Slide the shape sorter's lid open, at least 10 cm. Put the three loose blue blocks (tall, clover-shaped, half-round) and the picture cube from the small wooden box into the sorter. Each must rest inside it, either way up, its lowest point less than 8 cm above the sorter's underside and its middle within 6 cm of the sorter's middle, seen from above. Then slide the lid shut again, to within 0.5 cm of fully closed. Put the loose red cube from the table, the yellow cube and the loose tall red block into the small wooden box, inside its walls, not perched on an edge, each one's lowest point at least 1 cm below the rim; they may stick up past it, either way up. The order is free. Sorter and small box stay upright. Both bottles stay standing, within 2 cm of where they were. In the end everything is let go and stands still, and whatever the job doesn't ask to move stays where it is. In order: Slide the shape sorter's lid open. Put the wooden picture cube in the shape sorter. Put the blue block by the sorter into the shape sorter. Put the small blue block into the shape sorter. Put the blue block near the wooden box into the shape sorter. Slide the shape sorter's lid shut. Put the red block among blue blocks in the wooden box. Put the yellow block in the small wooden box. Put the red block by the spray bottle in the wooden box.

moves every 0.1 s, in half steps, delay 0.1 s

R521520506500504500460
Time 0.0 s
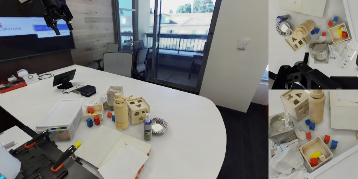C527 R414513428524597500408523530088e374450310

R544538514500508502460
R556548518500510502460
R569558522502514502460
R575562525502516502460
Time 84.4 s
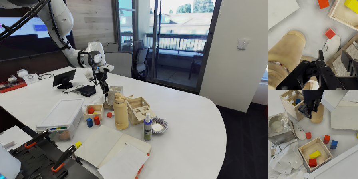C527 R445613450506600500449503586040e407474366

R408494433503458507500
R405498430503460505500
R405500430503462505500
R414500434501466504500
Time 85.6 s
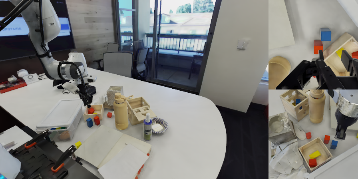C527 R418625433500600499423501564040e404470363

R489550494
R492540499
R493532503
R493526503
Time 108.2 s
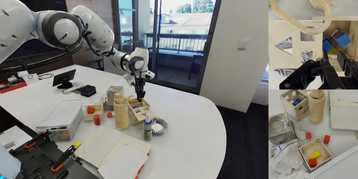C527 R505622446494600498465500594026e435504368

R517518436502496498485
R508514457502494498495
R501522472504494499500
R498526486504494499500
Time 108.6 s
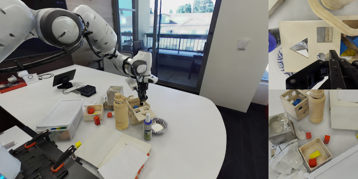C527 R509625436494600497468501595000e438503365

R497528491504494499500
R501526494504494499500
R503526496504494499500
R505526497505494497500
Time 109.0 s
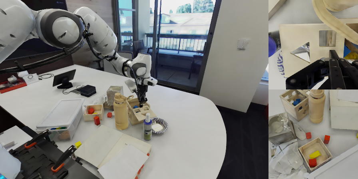C527 R508629435493600496468501595000e438503365

R506526499505494497500
R506520499505494497500
R506520499504494499500
R508520499502494498500
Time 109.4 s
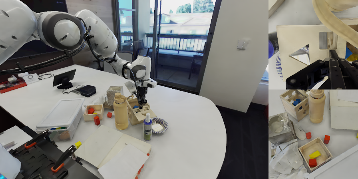C527 R508631435494600497468501595000e438505365

R508520499504494499500
R510518500505494497500
R512514502505494497500
R510514502505494497500
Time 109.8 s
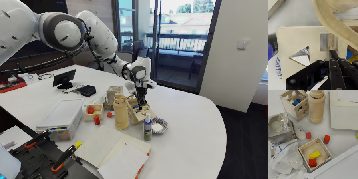C527 R507632435493600496468501595000e439505365

R510514500505494497500
R510514500505494497500
R510514500504494499500
R507514497502494498500
R505514497
R505514497
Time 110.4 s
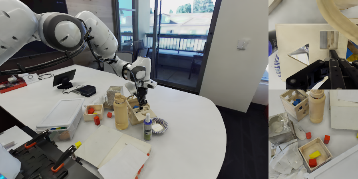C527 R508632435494600497466501594000e439505365

R505514497
R503514496
R503514496
R503514496
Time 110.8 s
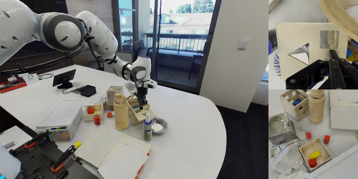C527 R508632435495600498465500594000e439505366

R501514496
R501514496
R501514496
R500514500
R498516502
R494516511
R491516519
R486516532
R482516544
R479516549
R479516551
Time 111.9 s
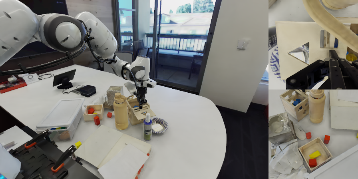C527 R507632439495600498463500593000e438506367

R479516551500506502500
R479516549497506504500
R479516547497506504500
R478516547497506504500
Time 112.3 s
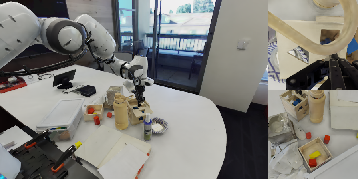C527 R505632445496600499462500592000e436509369

R477516549497508504500
R477516549497508504500
R477516549497508504500
R479516547497508504500
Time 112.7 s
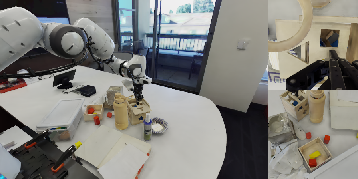C527 R503633452496600498462500593000e435513372

R484516536497508504500
R484516532499506504500
R485516526499506504500
R486516524499506504500
